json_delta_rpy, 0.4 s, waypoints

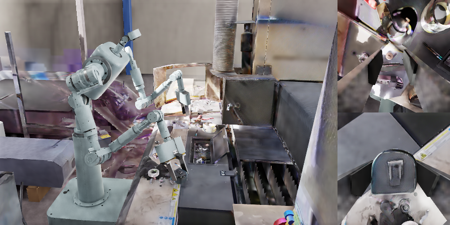R 493 -515 64, 37 -31 -88, -63 -78 0, 72. L 479 302 84, 18 11 -98, 54 -84 0, 40. Camera 573 -1774 844, -10 93 -34, 99 11 0

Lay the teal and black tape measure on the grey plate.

{"right": {"position": {"x": 76.4, "y": -57.5, "z": -16.8}, "rotation": {"roll": -0.2, "pitch": -0.1, "yaw": 20.2}, "grip": 0.67}, "left": {"position": {"x": -0.2, "y": 0.0, "z": 0.1}, "grip": 0.45}}
